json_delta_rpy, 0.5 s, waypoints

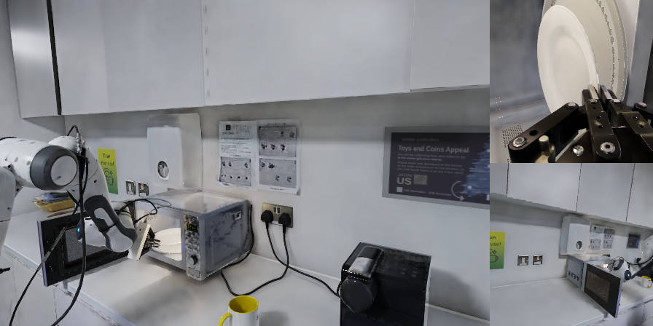R 657 221 83, 89 0 -45, -45 1 -89, 7. Camera -91 -802 579, 80 59 -13, 60 -80 -2

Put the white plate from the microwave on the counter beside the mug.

{"arm": {"position": {"x": -83.4, "y": -3.7, "z": 18.9}, "rotation": {"roll": -0.4, "pitch": -2.5, "yaw": -3.9}, "grip": 0.00}}
